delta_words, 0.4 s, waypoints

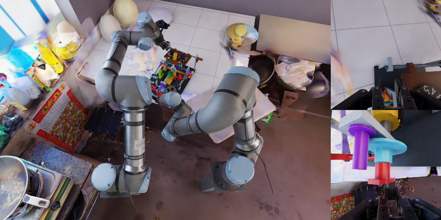R -75 1034 612, -34 83 45, 78 51 -36, 17. L -19 900 961, 37 90 22, 81 -20 -55, 27. Camera 1068, -2 89 47, 100 2 0

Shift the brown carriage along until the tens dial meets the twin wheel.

R right 0 tipaway 0 close 17 L right 1 down 6 near 1 tipaway 0 close 1
